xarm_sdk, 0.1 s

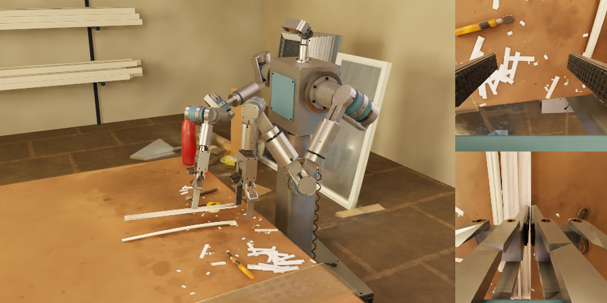R 520 133 55, 27 29 -92, -8 -94 -32, 2. L 421 393 134, 4 -3 -100, -1 -100 3, 92. Camera 947 1676 859, -32 -88 -34, -94 34 0
right.set_servo_cartesian([519.6, 133.3, 55.5, -160.7, -13.3, -9.6])
right.set_gripper_position(19)
left.set_servo_cartesian([420.7, 393.0, 134.0, 178.2, -2.1, -0.6])
left.set_gripper_position(839)

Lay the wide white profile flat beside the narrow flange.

right.set_servo_cartesian([519.6, 134.3, 42.5, -160.9, -13.2, -9.5])
right.set_gripper_position(0)
